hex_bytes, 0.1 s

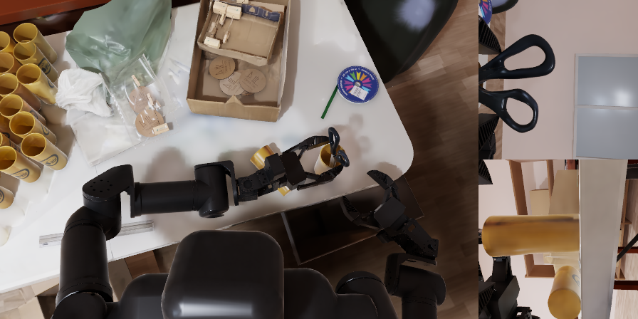R 284 1041 272, -66 -1 75, -75 0 -66, 94. L 235 978 324, 93 -4 37, 37 0 -93, 65. Camera 1138, 0 95 30, 100 0 0

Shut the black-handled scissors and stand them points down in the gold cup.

80080080080080080000F80480281C800800800246
